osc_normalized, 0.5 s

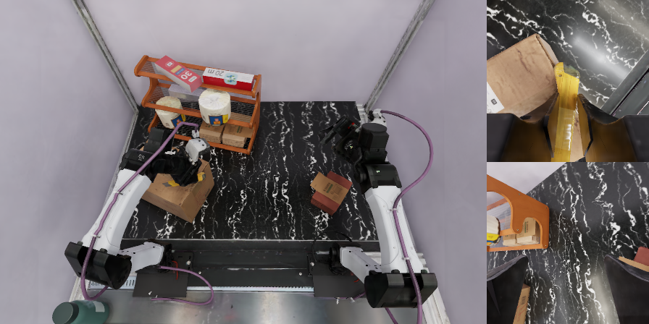R 334 -265 293, 89 9 -45, -20 -81 -55, 89. L 239 187 222, 35 -52 -78, -80 -59 4, 24. Camera -159 2 975, 51 3 -86, 1 -100 -2

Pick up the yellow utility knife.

[0.000, 0.000, 0.000, 0.000, 0.000, 0.000, -0.99, 0.139, 0.339, 0.016, -0.174, -0.100, 0.032, 1.00]
